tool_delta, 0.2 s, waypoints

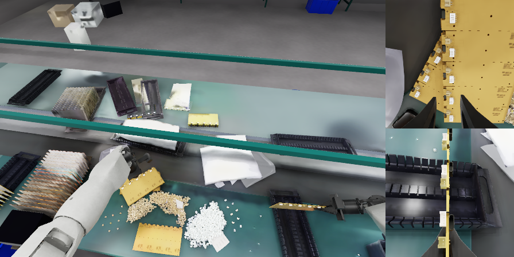R 546 872 286, -79 59 15, 7 -15 99, 2. L -297 877 454, -4 99 12, 59 12 -80, 26. Base. Camera 965, 0 76 66, 100 0 0

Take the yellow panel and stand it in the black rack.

R501497500500500500498 L500500500500500500501 B500500500
